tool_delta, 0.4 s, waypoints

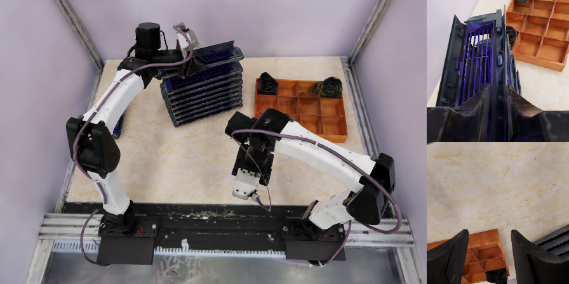R 75 772 337, -13 99 -9, -95 -10 31, 50. L -69 659 646, 91 27 32, 28 17 -95, 18. Camera 956, -5 88 48, 100 6 0

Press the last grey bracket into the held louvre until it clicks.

R500500500500500500501 L477507511504498501482
